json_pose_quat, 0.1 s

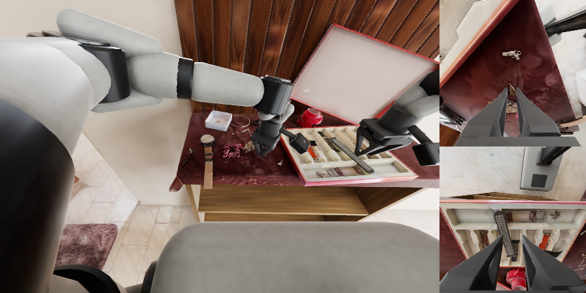R 339 -347 72, 0 -1 -100, -7 100 -1, 34. L 393 -85 12, 0 0 -100, -82 57 0, 17. Base. Camera 65 58 374, 70 -1 -72, 0 -100 1
{"right": {"position": [0.339, -0.347, 0.072], "rotation": [0.001, -0.035, 0.999, -0.003], "gripper": 0.034}, "left": {"position": [0.393, -0.085, 0.012], "rotation": [0.002, -0.462, 0.887, -0.001], "gripper": 0.017}, "base": [0.000, 0.000, 0.000]}

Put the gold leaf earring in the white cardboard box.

{"right": {"rotation": [0.001, -0.035, 0.999, -0.004]}, "left": {"position": [0.393, -0.084, 0.012], "rotation": [0.002, -0.462, 0.887, 0.000], "gripper": 0.011}}
